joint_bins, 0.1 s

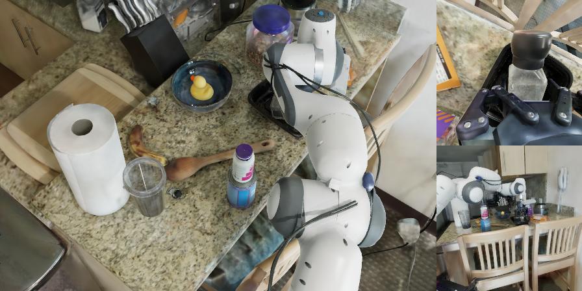R joints -33 48 21 -58 -16 103 -77, 706 -286 47, -3 -3 -100, -87 49 1, 78. Camera -87 154 1124, 56 -13 -82, -23 -97 0

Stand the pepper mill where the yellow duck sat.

128 128 128 127 128 128 128 224
